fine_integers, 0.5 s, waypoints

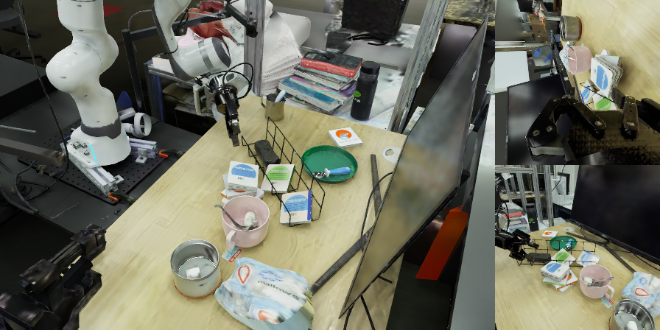R 427 124 137, 61 -68 -40, -23 33 -91, 73. Camera 901 -693 832, -36 67 -65, 88 47 0
42672,12423,13722,-7811,21964,-14041,7260

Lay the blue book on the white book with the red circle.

42334,12244,13976,-8259,21987,-13918,7240
